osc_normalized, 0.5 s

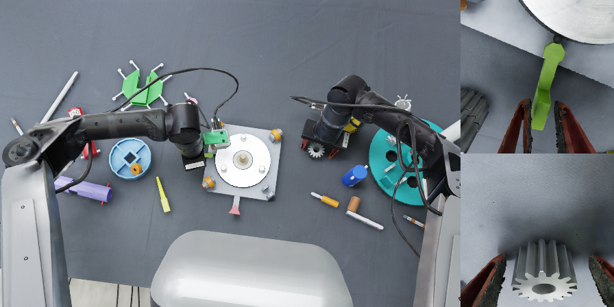R 462 -164 16, -25 7 -97, -22 -98 -1, 62. L 416 143 36, 2 0 -100, -95 -33 -2, 17. Camera 159 23 1027, 26 3 -96, 10 -99 0

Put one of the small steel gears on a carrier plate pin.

[0.001, 0.002, 0.002, 0.000, 0.000, 0.000, 0.33, 0.000, 0.000, 0.000, 0.000, 0.000, 0.000, 0.61]
